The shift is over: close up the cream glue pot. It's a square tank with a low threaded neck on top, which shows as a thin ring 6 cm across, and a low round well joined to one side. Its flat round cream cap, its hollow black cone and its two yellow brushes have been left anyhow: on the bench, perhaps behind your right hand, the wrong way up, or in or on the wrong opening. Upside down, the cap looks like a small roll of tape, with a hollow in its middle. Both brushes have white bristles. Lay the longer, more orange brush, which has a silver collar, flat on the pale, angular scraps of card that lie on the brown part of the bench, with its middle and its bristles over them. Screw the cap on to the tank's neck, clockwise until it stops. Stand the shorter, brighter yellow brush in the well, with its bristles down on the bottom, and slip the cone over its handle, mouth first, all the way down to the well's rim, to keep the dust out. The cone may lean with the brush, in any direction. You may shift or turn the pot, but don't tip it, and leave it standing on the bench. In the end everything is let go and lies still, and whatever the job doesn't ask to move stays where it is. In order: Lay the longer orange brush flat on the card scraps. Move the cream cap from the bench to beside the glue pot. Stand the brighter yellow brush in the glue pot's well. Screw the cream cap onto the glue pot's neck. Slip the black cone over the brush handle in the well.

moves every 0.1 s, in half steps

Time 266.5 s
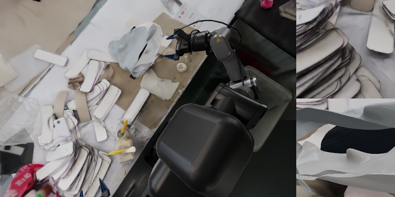C581 R525696350420558516519499598101e614673286 L431700170457559569583496555101e522673125

R500482500500500500487
R500462500500500500487
R500436500502500499469
R500420500502500499475e527452535
R498430501503498500475e529448531
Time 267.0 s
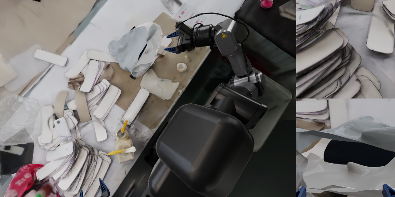C581 R525683350420558516520499598064e617667291 L431700170457559569583496555101e522673125

R502452503502498499487
R503478500500500500493
R501492502
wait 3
R498502497e498500501
R485506491497498502500e492506503
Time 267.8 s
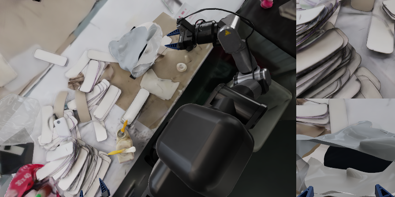C581 R525679350420558516519499598054e618664294 L431700170457559569583496555101e522673125

R468510482492494503500e483512508
R451512473488490507500e474518515
R435516462486488508500e465522517
R419518449482484509500e455528520
R406516439482480509500e446530525
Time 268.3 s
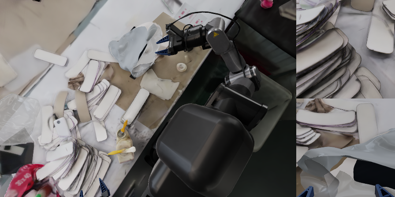C581 R510683341416554500509512599054e610669297 L431700170457559569583496555101e522673125

R395514424479478509500e437530526
R389510409479474509500e428528528
R384506393481468508500e419524530
R383502379481464505500e411520532
R385496366482462504500e403514532
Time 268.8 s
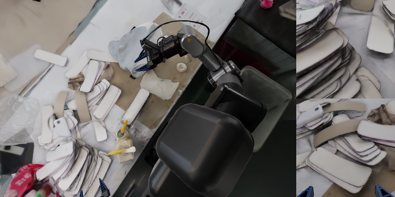C581 R482686315417547469482531594054e591675304 L431700170457559569583496555101e522673125

R391492354486460501500e398508529
R404492344490458497500e394500527
R418492336495454494500e390490525
R435496335501454492500e388482522
R452502337507454489500e390474518
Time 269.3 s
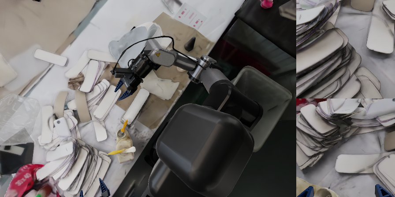C581 R462686275438548438452538579054e565673310 L431700170457559569583496555101e522673125

R469512344512454486500e393464512
R485520357517456486500e395458508
R501530375525460486500e403452502
R512540395529462485500e408446499
R519546417532464485500e412442495
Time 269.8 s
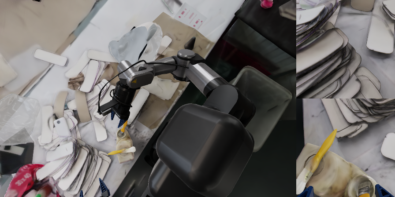C581 R461694243470567432431534564054e541662311 L431700170457559569583496555101e522673125

R523552442535470486500e421440490
R523554464537474486500e429438487
R520554487540478489500e435438485
R518550504539482492500e445440485
R515546519538486493500e454444483
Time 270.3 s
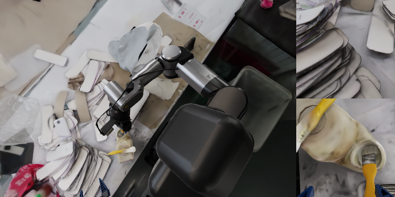C581 R467707237490588453422523559054e525648308 L431700170457559569583496555101e522673125

R508540529536488495500e458448482
R504532535533490497500e465454481
R503526536529494498500e473460485
R500518533523496497500e480468488
R498512527517496499500e484476489
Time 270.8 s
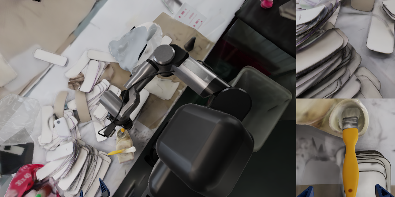C581 R468715245496597475419511558054e518639305 L431700170457559569583496555101e522673125

R498506517510498500500e491484495
R498502507e496494498
hold
hold
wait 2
R500512500
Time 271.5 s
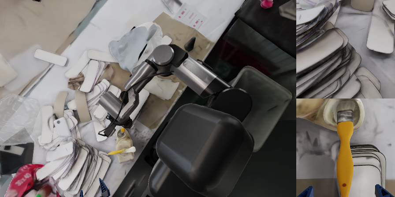C581 R468715246496598478419510558054e518637304 L431700170457559569583496555101e522673125

R500526497501500504500
R504546495
R508558491501500502500e501518494
R505550491e498514491
R504538495
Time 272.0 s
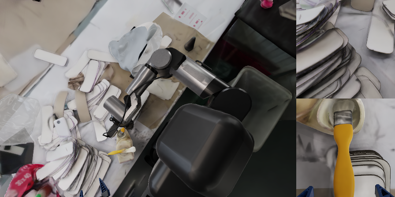C581 R468726245493598479419507558054e517641302 L431700170457559569583496555101e522673125

R499528496
R502526496
R502520496
R502516496
R500510497498500501460
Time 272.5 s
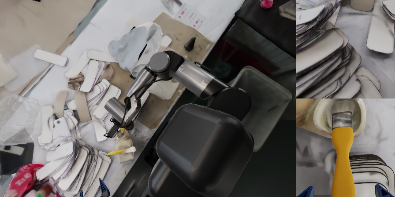C581 R468730244493598479419507558047e517644301 L431700170457559569583496555101e522673125

R502504499498500501460
R503502500500500500467
R501502502500500500485
R501502502500500500488
R501502502500500500488
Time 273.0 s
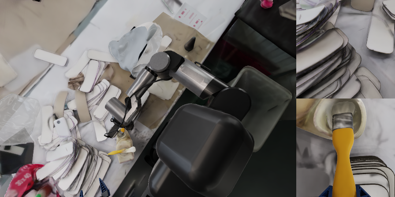C581 R468730243493597479419507558020e517643301 L431700170457559569583496555101e522673125

R501502502500500500488
R504484505
R507468509
R505446514
R504436515
R504430515
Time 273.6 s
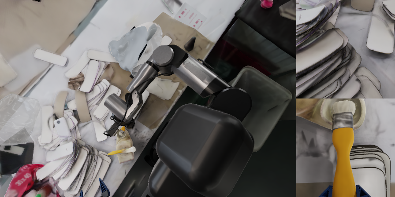C581 R470720246493597479419507558020e519638305 L431700170457559569583496555101e522673125

R505428514
R502416509
R498404507e500426510
R494398502e498416504
R492400503
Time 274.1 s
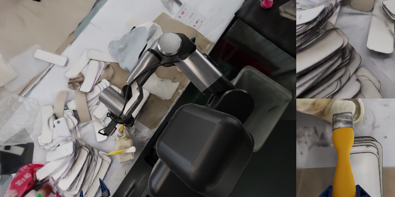C581 R471699248494597478419508558020e520624309 L431700170457559569583496555101e522673125

R496424501
R494444499
R497472500e501464494
R496486498e499472496
R498496504
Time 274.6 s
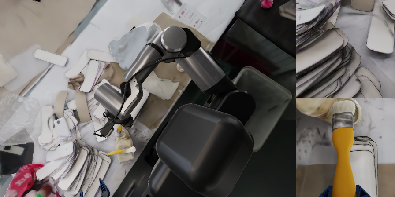C581 R471690248493597479419507558020e520616309 L431700170457559569583496555101e522673125

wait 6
R502500499e500502500
R505504494496498498490e502508503
R511508489489496496490e505518509
R518514484481496492490e512530516
R522514480475494491490e517542522
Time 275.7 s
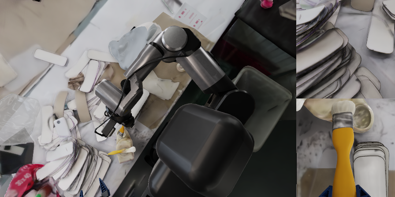C581 R473691246497595470417514554020e522620311 L431700170457559569583496555101e522673125

R527516476470494491490e522550526
R528514473465494491490e529558528
R528514473461496492490e537564527
R528510473455498494490e545570528
R527508479452500497490e555574528
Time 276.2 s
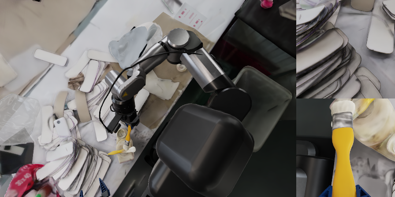C581 R480693239504580440415534540020e531634317 L431700170457559569583496555101e522673125

R522504486452504500490e562576525
R517502492451508503490e572576520
R514502502451514505490e579576517
R511504514452518510490e590572511
R508506527455524510490e596568506
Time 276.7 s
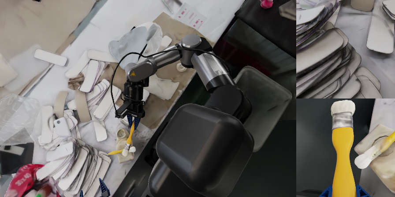C581 R483692238495550414414542529020e547651321 L431700170457559569583496555101e522673125

R506510541459530512490e601560500
R507518555464534515490e608552495
R510528568470538513490e611544487
R516536579477544513490e613534483
R523542588484546512490e615520479
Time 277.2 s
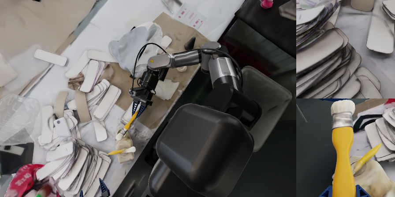C581 R485697255458518411419537545020e576662319 L431700170457559569583496555101e522673125

R535552594492546509490e612510474
R545560600498548507490e606500470
R556564601502548503490e602490468
R569568601509544498490e597482468
R579568598515542496490e589474468
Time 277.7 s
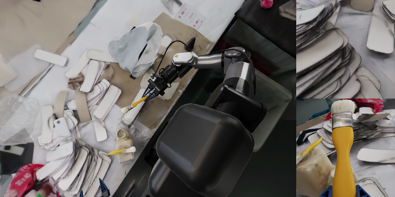C581 R497710280426516435441529575020e601661312 L431700170457559569583496555101e522673125

R587568595518540494490e582466469
R596566587520536490490e571462470
R598560581521530488490e563460474
R602556573522526486490e554458475
R599550565522524486490e548458477
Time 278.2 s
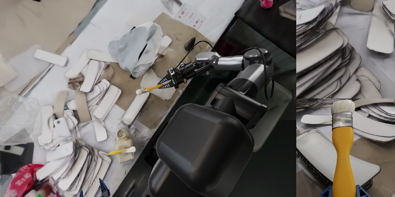C581 R519725302413532463466515593020e617651306 L431700170457559569583496555101e522673125

R596542555521520484490e540458479
R590536547518516484490e534460481
R581528539517512486490e526464485
R570522532516508488490e521470488
R557518524511506489490e515476491
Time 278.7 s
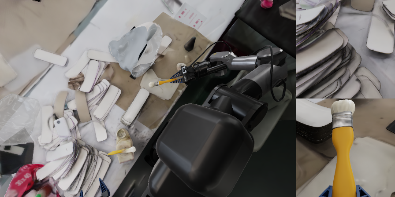C581 R537731312414546478477503597019e624643302 L431700170457559569583496555101e522673125

R542512518508506491490e511482494
R525506509504504495490e508488497
R511502501e502496499
hold
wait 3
R502518499
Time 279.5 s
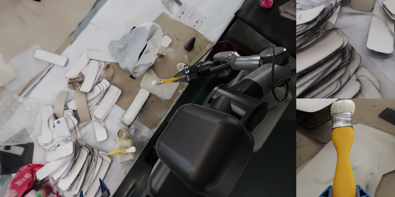C581 R543734315415550483480500598019e625642301 L431700170457559569583496555101e522673125

R502534499
R498550497
R494558499
R494560499
R494560499
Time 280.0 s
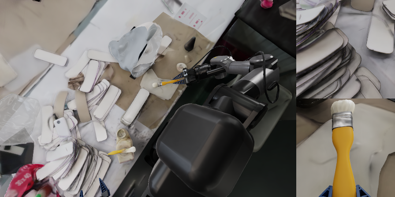C581 R544747314415550483480500598019e622653299 L431700170457559569583496555101e522673125

R494550499
R493542501
R494530502
R496524498
R496516498
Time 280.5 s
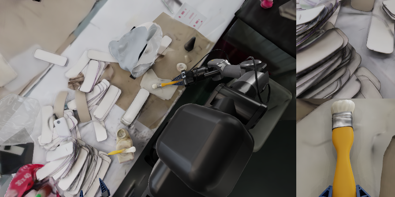C581 R543756315415550483480500598019e617662298 L431700170457559569583496555101e522673125

R496514498
R496506498500498500524
R496502498500498500524
R497500500500498500518
hold
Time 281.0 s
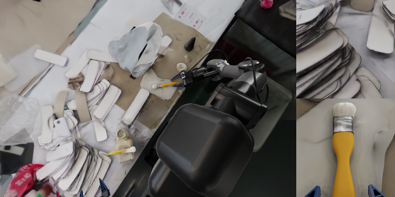C581 R543757315415550482480500598042e616663298 L431700170457559569583496555101e522673125

hold
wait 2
R507488499
R514474502
R519456505500502500533
R518442504500502500533
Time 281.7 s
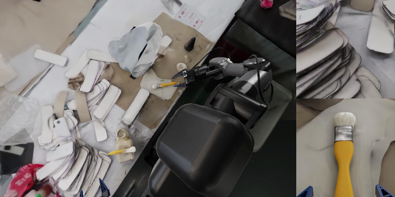C581 R545750315415549482479500598063e619658299 L431700170457559569583496555101e522673125

R513450500500500500540
R507464499499500498524
R503482500499500498512
R503494500
hold
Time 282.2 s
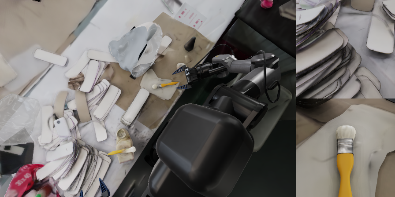C581 R546744315415550481479500598095e623650300 L431700170457559569583496555101e522673125

hold
R502500499503500500500e503498498
R499498493507492499500e500498500
R497496487513482500500e498496507
R494496482518470501500e494494512
R493494475524462502500e491494515
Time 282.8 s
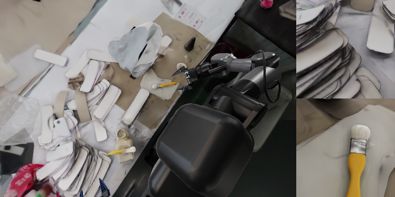C581 R546744311419553474463490593095e622649301 L431700170457559569583496555101e522673125

R493492475531454504500e492490516
R499496476535448503500e489490519
R503498478538442503500e489488521
R509500483541436504500e487486523
R515502491544432504500e487484523
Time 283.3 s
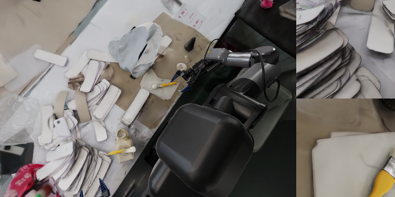C581 R549744305438564455424464554095e620646306 L431700170457559569583496555101e522673125

R521504501545430503500e487482523
R525506513547428502500e486480524
R528506526548426503500e486480524
R528506539548426503500e484480522
R528504552546428500500e486480521
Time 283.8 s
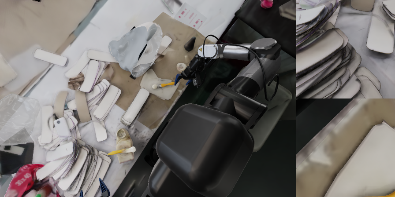C581 R558747311469584455413456478095e616641312 L431700170457559569583496555101e522673125

R525500564544430498500e485478519
R521496575544432498500e486478518
R516490579543436497500e488478517
R510486581540440496500e488480514
R504482580536446495500e490482513
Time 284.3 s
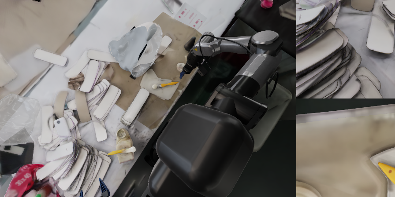C581 R564746331493598480442479421095e613636316 L431700170457559569583496555101e522673125

R501478576532452495500e489484511
R496478566528460496500e492486509
R496480554522468496500e493488508
R494484538516476498500e494492505
R494488525510486497500e497496502
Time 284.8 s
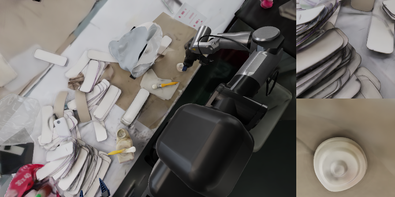C581 R564741345500600499467499406095e611633318 L431700170457559569583496555101e522673125

R496496508504494499500e498498501
R496498501
hold
hold
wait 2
R497516500
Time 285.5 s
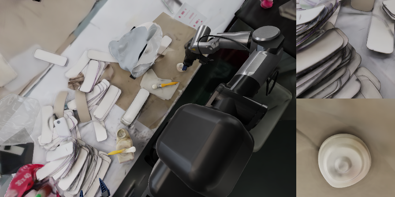C581 R564741345500600500469500405095e611634318 L431700170457559569583496555101e522673125

R494532502
R490550503
R488562504
R490554500
R493540501
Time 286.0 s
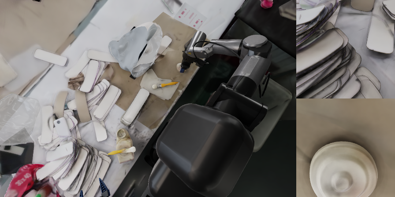C581 R563753345501600500469500405095e609645316 L431700170457559569583496555101e522673125

R495528504
R496522501
R496516501
R496514501
R497508502500500500460
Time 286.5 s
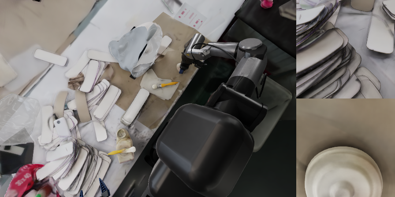C581 R562758346500600500469500405095e607649316 L431700170457559569583496555101e522673125

R497502502500500500460
R498500501500500500467
R499500498500500500483
R499500498500500500483
R500500500500500500483
R500478500
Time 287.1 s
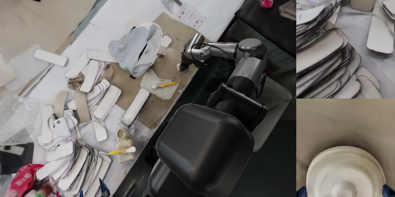C581 R562758346500600500468500405066e607649316 L431700170457559569583496555101e522673125

R500458500
R501448504
R504450502
R503470500
R503492500
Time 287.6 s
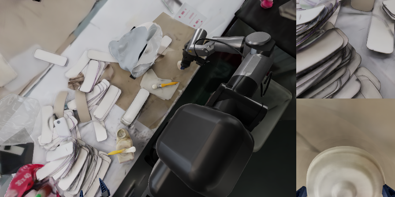C581 R562748346500600500469500405066e609641317 L431700170457559569583496555101e522673125

hold
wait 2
R496486488500492500490
R489472476500486500490
R478468459500482500490
R473470445500480500490
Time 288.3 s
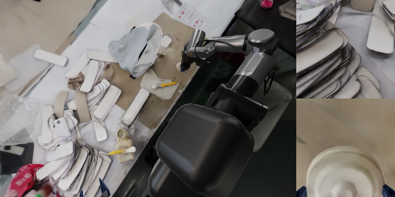C581 R558743340500600500478500402066e610637318 L431700170457559569583496555101e522673125

R472474448500480500490
R472480448500482500490
R467486442500484500490
R464488437500482500490
R461490437498484501490
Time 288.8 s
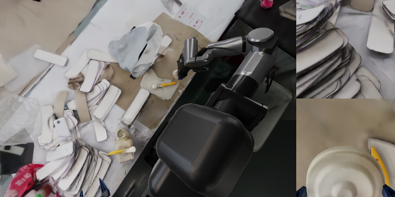C581 R552740327501600500492500400066e609637319 L431700170457559569583496555101e522673125

R460492435500486503490
R460494435500486503490
R460498435498484501490
R458498436501486502490
R457498435500486503490e463530511
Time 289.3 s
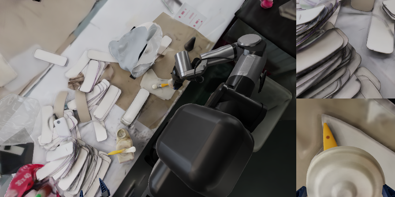C581 R543739309501600500504500400066e604647318 L431700170457559569583496555101e522673125

R458500434498486501490e457526513
R459502438501486502490
R458502434500486503490
R460504432498486501490e447536503
R460506435498486501490e439530507
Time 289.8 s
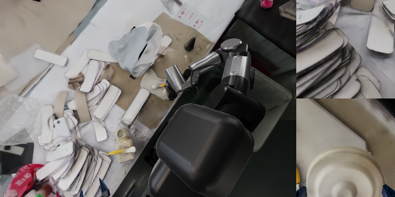C581 R534740293501600500515499401066e592656319 L431700170457559569583496555101e522673125

R459504438501486502490
R461506437500486503490
R460508432498486501490e422518505
R462508438500488500490e412504510
R459508441501484502490
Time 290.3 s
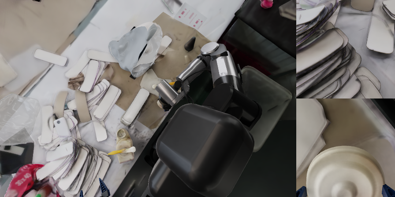C581 R525742276501600500526499403066e574663319 L431700170457559569583496555101e522673125

R459512438500484503490
R462512438501486502490
R463514440501486502490e412506482
R462514441501482502490
R463516440500482500490
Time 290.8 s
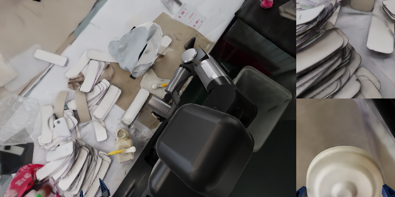C581 R516746261501600500538500408066e555667314 L431700170457559569583496555101e522673125

R465520439500484500490
R463522440500482500490e423500463
R469520451501484502490e428490470
R477524470501488502490
R488532481500492500490
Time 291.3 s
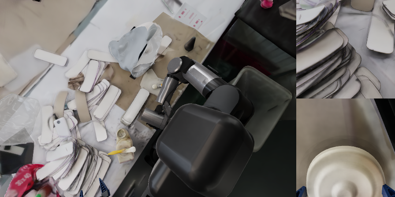C581 R510751249501600500549500413066e541668306 L431700170457559569583496555101e522673125

R494530492
R498524497e474480500
R502518499e468472505
R495510506
R497506502501500502524
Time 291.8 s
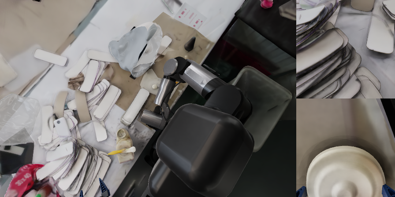C581 R509757248501600500550500413069e536666305 L431700170457559569583496555101e522673125

R499502498500500500524
R499500498500500500518e493492501
hold
hold
hold
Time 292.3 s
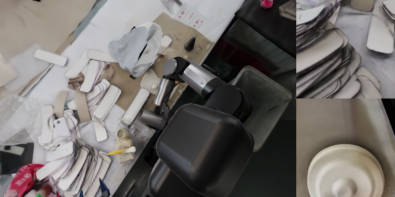C581 R509757248501600500550500413089e535665305 L431700170457559569583496555101e522673125

hold
R500484500
R500468500
R497448502500500503492
R497436502500500503492e466442519
R496444501500500500490e460436514
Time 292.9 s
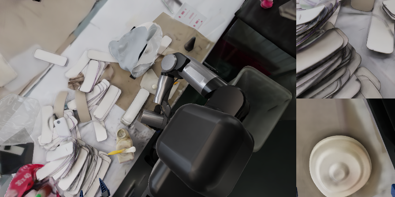C581 R510748247501600499549499413082e533660307 L431700170457559569583496555101e522673125

R492458506503496500494
R496480505
R498492504e492486503
Re494488502
hold
